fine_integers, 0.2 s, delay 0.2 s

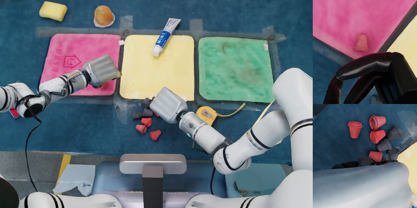R 332 -24 59, 9 12 -99, 64 76 15, 24, tips -9 96 122, -22 117 147, -26 80 93, -40 82 78, -56 82 70. L 443 180 62, 2 2 -100, 54 -84 0, 37, tips 12 94 125, 31 125 146, 28 79 83, 42 83 73, 66 79 80. Camera -3 -16 874, 41 2 -91, 2 -100 -2
33166,-2398,5890,10550,29034,2210,2406,-897,9590,12186,-2200,11726,14682,-2604,7998,9346,-3964,8208,7829,-5592,8240,6984,44336,17965,6163,-30011,-8875,-410,3676,1236,9407,12499,3127,12461,14561,2775,7885,8339,4213,8305,7284,6597,7863,7967

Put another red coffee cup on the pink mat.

36100,-6840,6973,10495,29019,2192,1348,-910,9562,12244,-2201,11735,14687,-2604,7998,9346,-3964,8208,7829,-5592,8239,6984,36668,10410,6518,-30218,-8693,-25,5724,1357,9055,12949,3137,13135,14675,2775,7885,8339,4213,8305,7283,6597,7863,7967
